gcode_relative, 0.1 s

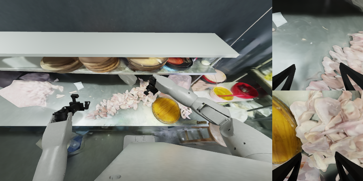R 566 -105 113, -9 -7 -99, 72 68 -11, 67. L 420 523 182, 71 1 -71, 1 -100 -1, 89. Base. Head 0 58. Camera 161 62 821, 52 0 -85, 1 -100 1

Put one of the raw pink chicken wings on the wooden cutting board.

T1 G91 G1 X-5.3 Y1.6 Z-16.0 A0.1 B0.1 C0.2 S67.3
